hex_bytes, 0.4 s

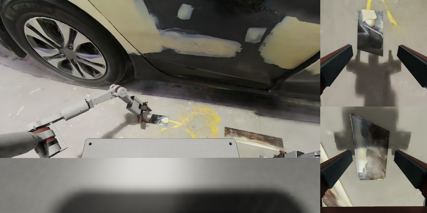R 662 938 122, 0 100 0, -35 0 -94, 75. L -72 901 414, 50 86 -8, -18 1 -98, 77. Base. Camera 958, 0 88 48, 100 0 0

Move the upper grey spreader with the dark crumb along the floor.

8008008008008008000775279DB45B8027F87F9009800800800
